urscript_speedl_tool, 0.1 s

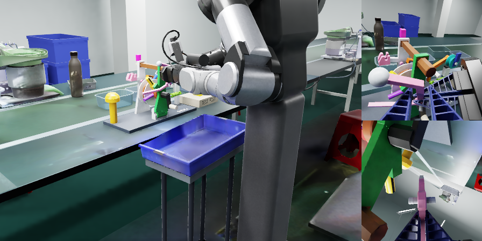R -46 280 1278, -90 38 -23, 39 45 -80, 8. L -40 240 1256, -36 6 93, 92 -15 37, 25. Camera 473, 0 33 94, 100 -1 0

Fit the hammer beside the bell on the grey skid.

speedl(in_tool([0.000, 0.000, 0.000, 0.00, 0.00, 0.00]), a=5) # right
rq_move(255) # right
speedl(in_tool([0.002, 0.000, 0.014, 0.00, 0.00, 0.00]), a=5) # left
rq_move(190) # left
